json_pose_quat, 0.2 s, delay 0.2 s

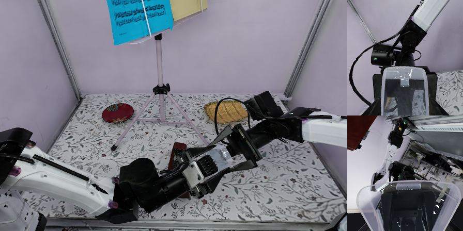R 146 -90 237, -45 87 -19, -74 -48 -47, 69. L 119 -81 270, 47 -87 16, -74 -48 -47, 55. Camera -177 10 653, 76 3 -65, 3 -100 -1
{"right": {"position": [0.146, -0.090, 0.237], "rotation": [0.456, -0.736, 0.228, 0.445], "gripper": 0.069}, "left": {"position": [0.119, -0.081, 0.270], "rotation": [0.218, 0.460, -0.459, 0.728], "gripper": 0.055}}

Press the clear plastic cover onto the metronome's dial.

{"right": {"rotation": [0.457, -0.736, 0.227, 0.445], "gripper": 0.066}, "left": {"gripper": 0.052}}
